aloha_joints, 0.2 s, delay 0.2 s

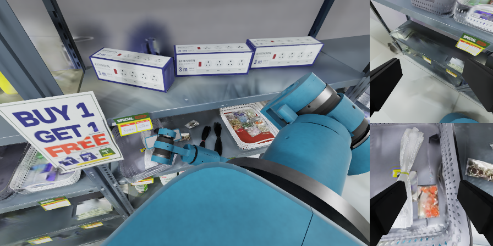R joints 115 -92 50 103 -18 -108 -121, 466 -355 109, 50 -27 -82, -46 -89 1, 60. L joints -98 -63 166 -123 36 87 -76, 487 300 117, 78 0 -62, 0 -100 0, 72. Torso joints 414. Base. Head -49 46. Camera 40 -44 772, 46 -52 -72, -75 -66 0
[-1.714, -1.092, 2.891, -2.153, 0.621, 1.510, -1.334, 1.00, 2.003, -1.599, 0.879, 1.794, -0.317, -1.888, -2.119, 0.83, 0.414, 0.000, 0.000, 0.000, -0.855, 0.798]

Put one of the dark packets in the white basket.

[-1.714, -1.092, 2.891, -2.153, 0.621, 1.510, -1.334, 1.00, 2.000, -1.605, 0.872, 1.792, -0.359, -1.893, -2.084, 0.84, 0.414, 0.000, 0.000, 0.000, -0.852, 0.798]
